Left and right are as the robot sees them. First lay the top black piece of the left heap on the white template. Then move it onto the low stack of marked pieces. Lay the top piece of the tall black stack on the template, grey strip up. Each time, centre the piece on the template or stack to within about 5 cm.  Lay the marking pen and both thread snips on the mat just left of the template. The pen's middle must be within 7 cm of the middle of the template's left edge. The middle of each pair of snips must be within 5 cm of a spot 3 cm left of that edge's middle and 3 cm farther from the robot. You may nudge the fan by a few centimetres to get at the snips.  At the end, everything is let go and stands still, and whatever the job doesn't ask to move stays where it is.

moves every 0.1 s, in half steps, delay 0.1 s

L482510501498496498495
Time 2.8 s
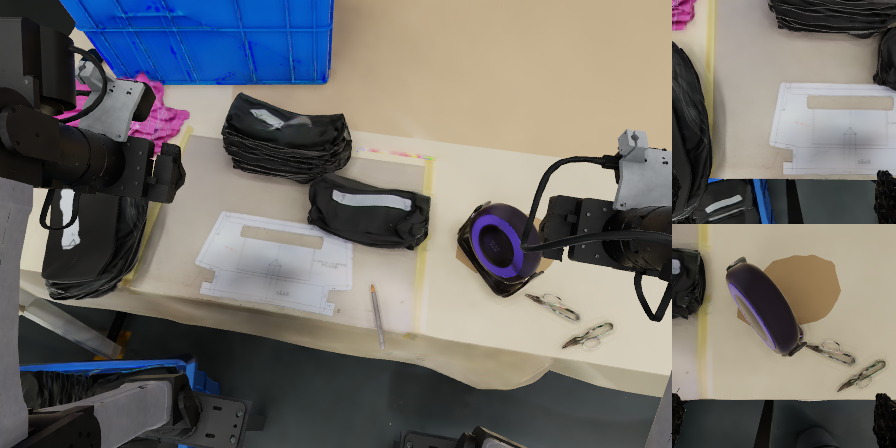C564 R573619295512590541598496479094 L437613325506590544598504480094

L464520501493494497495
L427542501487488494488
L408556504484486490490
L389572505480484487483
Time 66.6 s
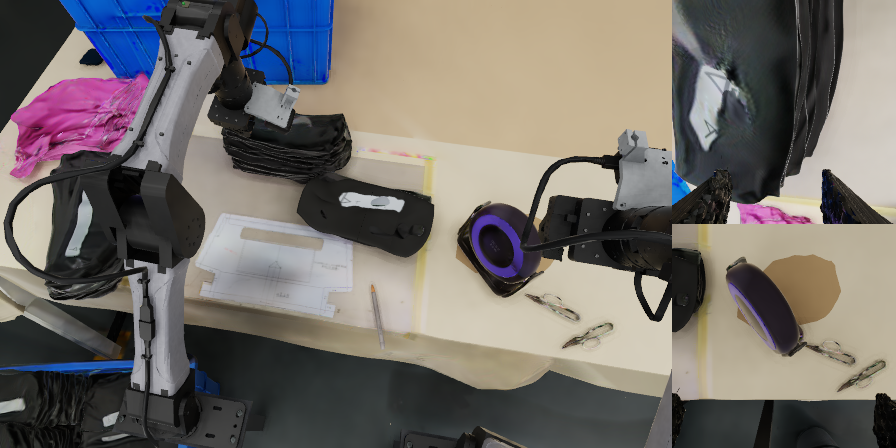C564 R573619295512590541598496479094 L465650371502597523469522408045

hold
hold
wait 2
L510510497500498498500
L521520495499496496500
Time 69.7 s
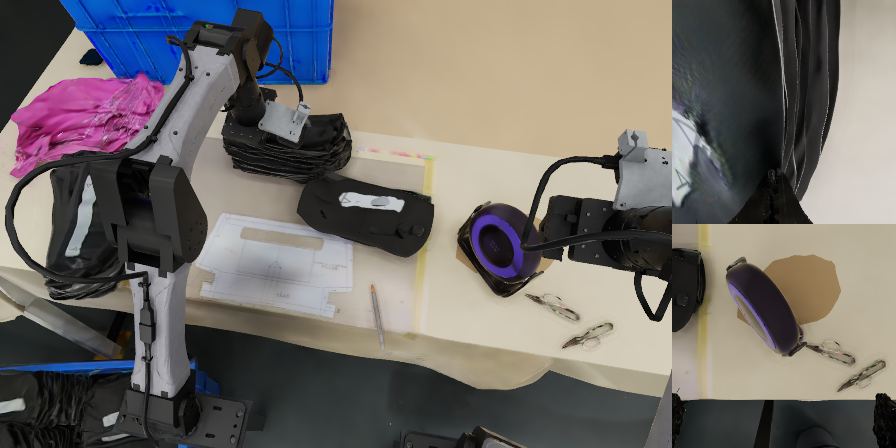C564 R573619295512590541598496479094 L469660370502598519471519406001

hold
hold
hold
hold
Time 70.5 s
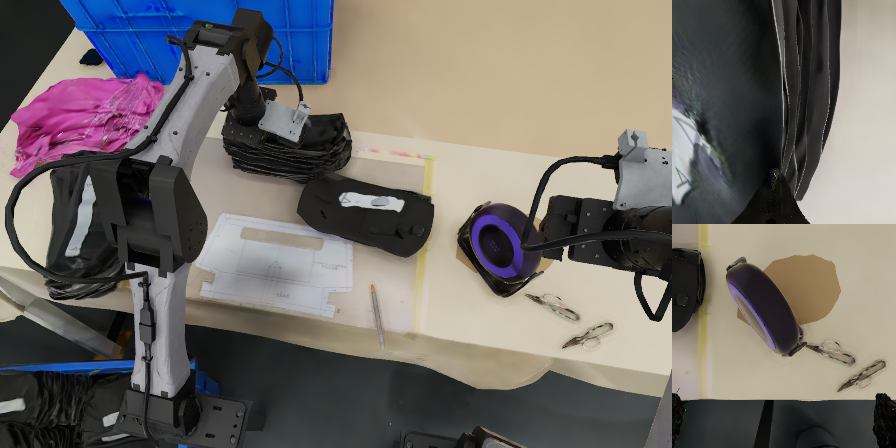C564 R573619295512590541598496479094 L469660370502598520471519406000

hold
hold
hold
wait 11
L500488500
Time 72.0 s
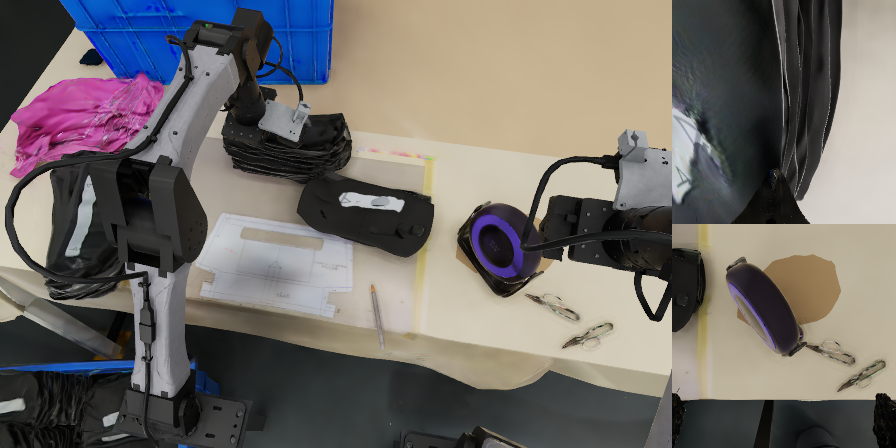C564 R573619295512590541598496479094 L469660370502598520471520406000

L500476500
L499464494498500500514
L495464482496500501512
L494468473494500501540
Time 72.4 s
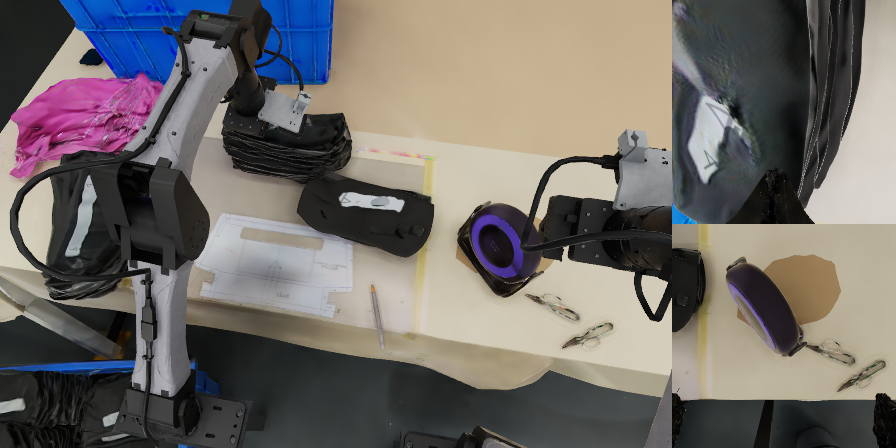C564 R573619295512590541598496479094 L469654373503597524471524407007

L493468469496500501536
L494474473496500501521
L495474479
L495474481
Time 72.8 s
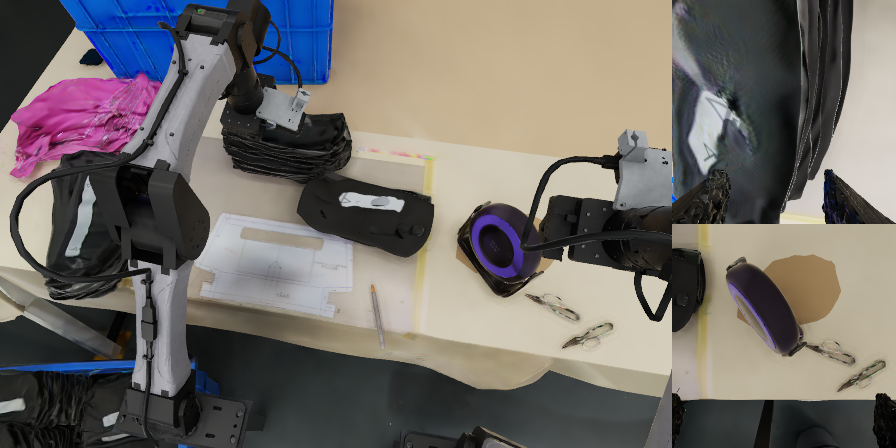C564 R573619295512590541598496479094 L469653371503597523471522407047

L497472482
L498472484
L498472484
L498474486
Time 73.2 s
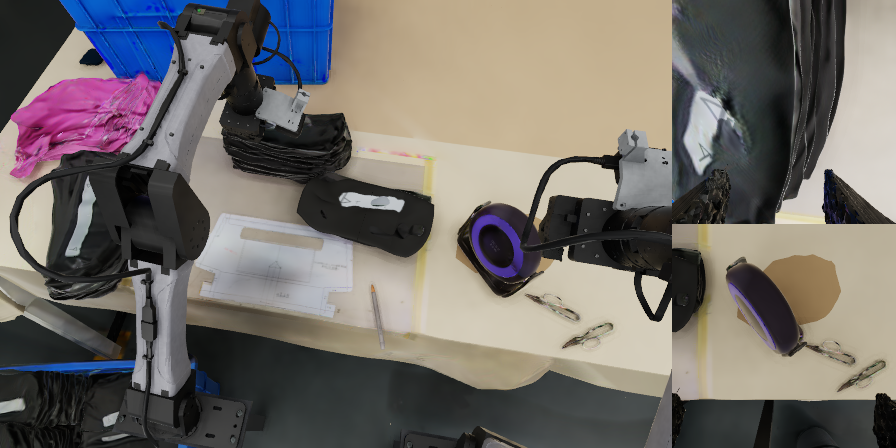C564 R573619295512590541598496479094 L469653370503598521471521407047

L499474490
L499478494
L499488496
hold
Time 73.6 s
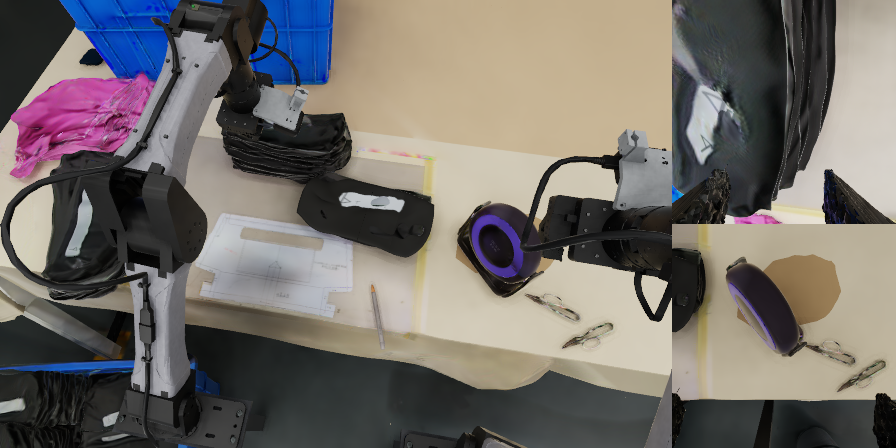C564 R573619295512590541598496479094 L468649369503597522471522407047

L500504502
L500504502
L500504502
L500504502
L500504502
L500504502
L500504502
L500504502
L500504502
L500504502
L500504502
L500504502
L500504500
L500506500
L500506500
L500506500
L500520502
L503534504496500501500
L503550504
L503554510498498500500
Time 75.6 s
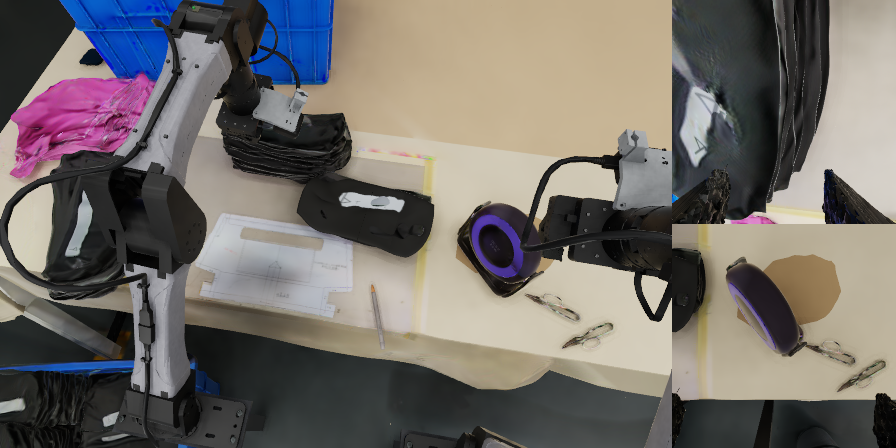C564 R573619295512590541598496479094 L468651368503598521471520406047

L504556514498498500500
L507546517
L507534517
L503530510
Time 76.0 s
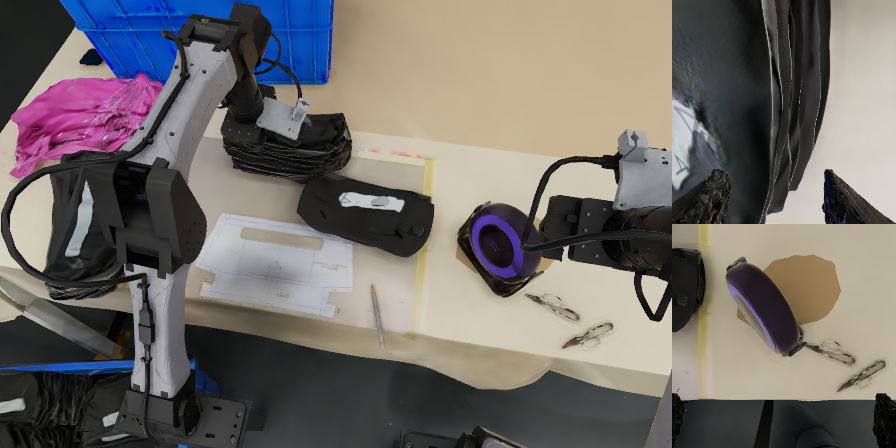C564 R573619295512590541598496479094 L469658368502598519472519406047

L503518510
L503518506
L503516504
L503516504
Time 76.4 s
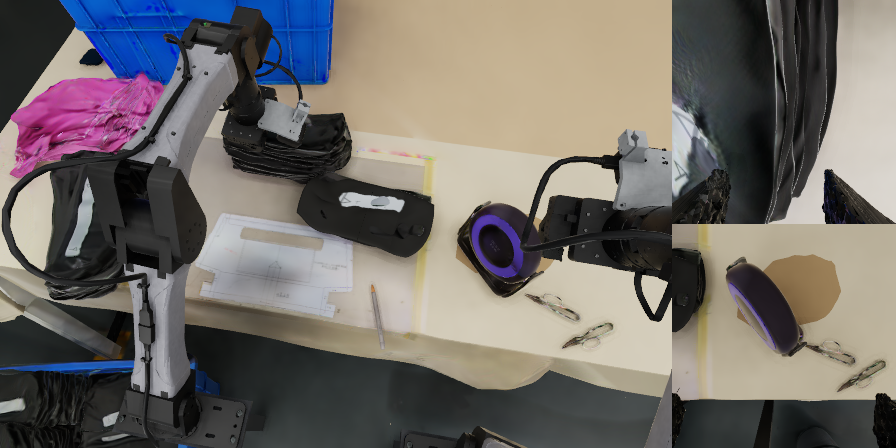C564 R573619295512590541598496479094 L469659369503598520472520406047

L503512504
L502510502
L500510500
L500508500
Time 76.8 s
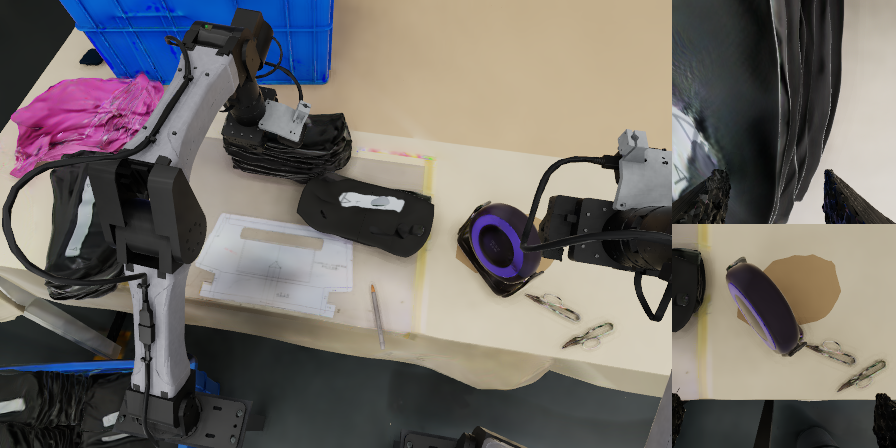C564 R573619295512590541598496479094 L469660370503598520472520406047

L500504500
hold
hold
L500502500498500500460
L500502500498500500460
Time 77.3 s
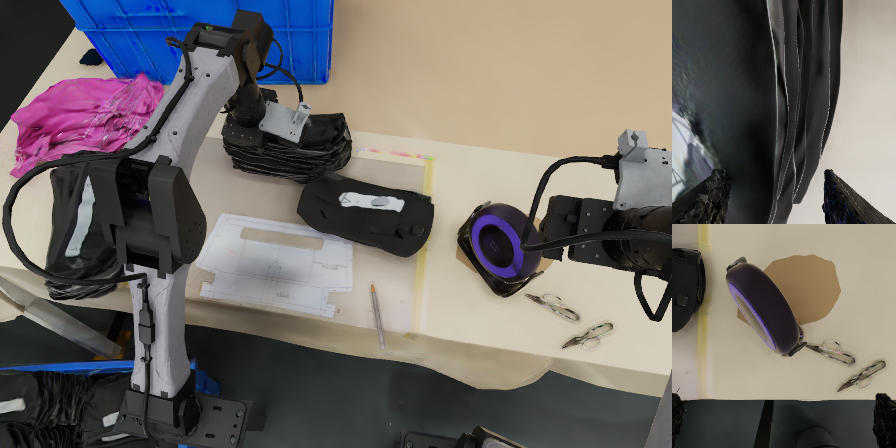C564 R573619295512590541598496479094 L469660370503598520472520406037

L500502500498500500473
L500498502500500500491
L500496502500500500491
L500496500500500500491
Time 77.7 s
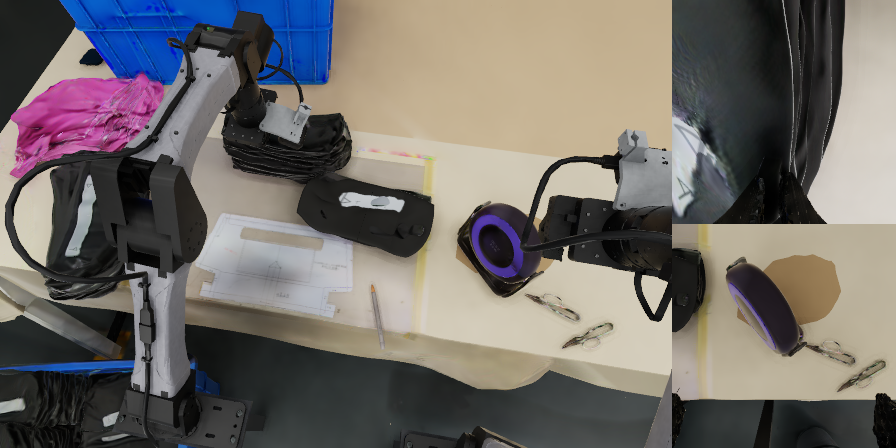C564 R573619295512590541598496479094 L469661370503598520472520406009

hold
L499496496
L499496496
L499496496
L500496498
L500496498
hold
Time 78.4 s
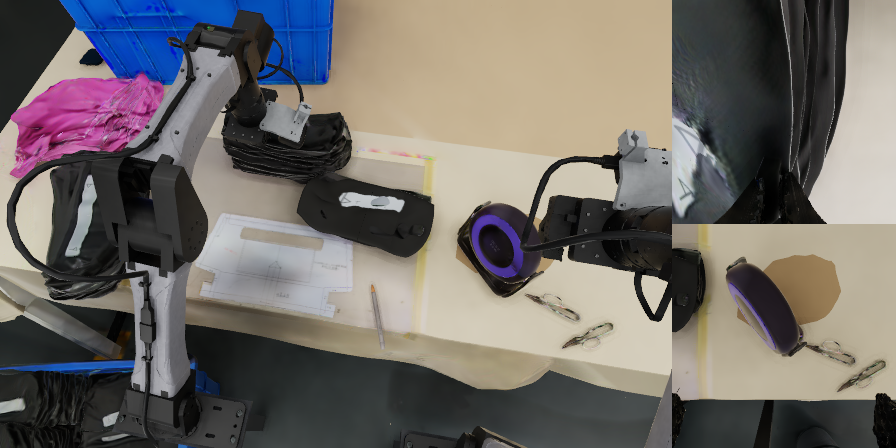C564 R573619295512590541598496479094 L469661370503598520472520406009

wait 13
L500480498504500499492
L499458496510500499492
L499416494519500495492
L499376492527500494492
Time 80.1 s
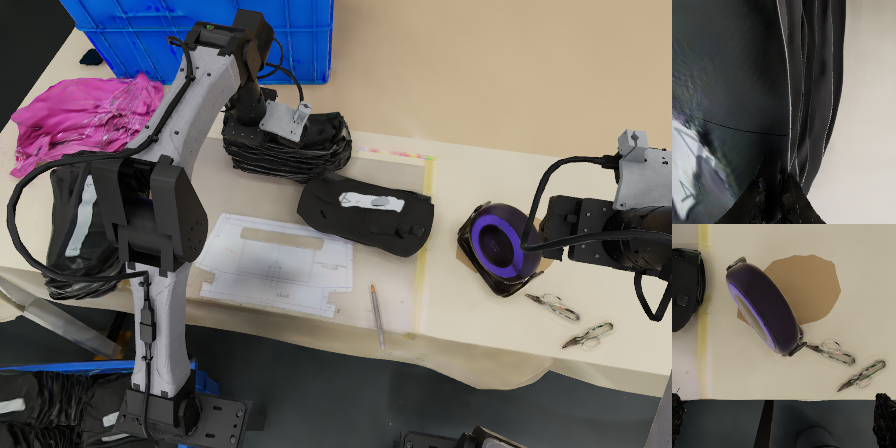C564 R573619295512590541598496479094 L469660370503598520472520406009

L499352490535500493492
L498342488537500490492
L499360482535498493492
L499384478531498493492
